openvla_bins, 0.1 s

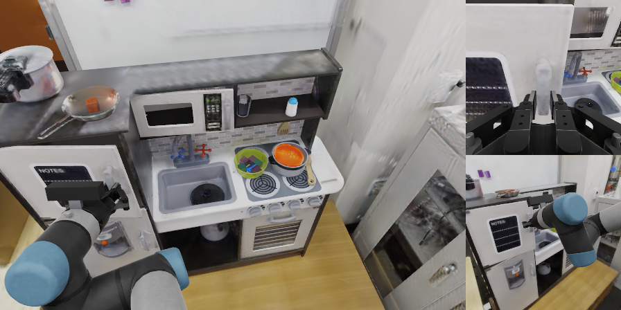R -282 80 685, -3 -32 95, 100 -2 3, 18. Camera 815, 1 -69 -72

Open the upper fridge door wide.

128 128 127 128 128 129 1
